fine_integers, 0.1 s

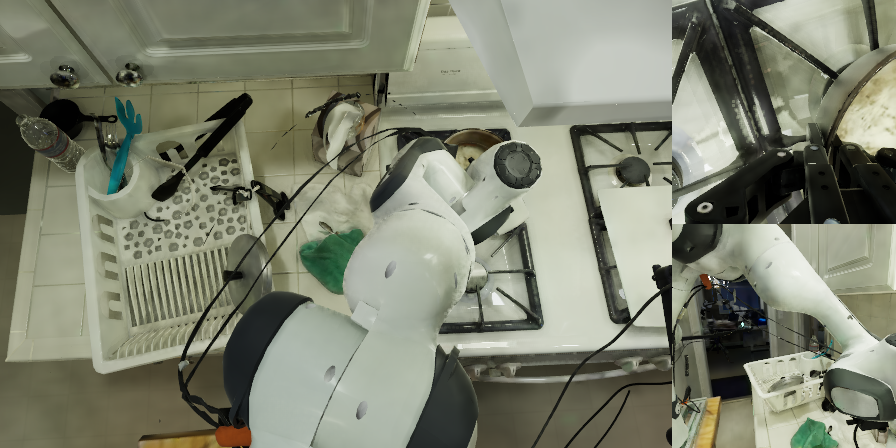R 556 -386 52, 19 -6 -98, 93 -31 20, 8. Camera 254 -98 975, 28 -2 -96, -8 -100 0
55647,-38601,5227,24080,17431,1841,751

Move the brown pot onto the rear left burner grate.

55653,-38546,5324,23973,17558,1850,3590
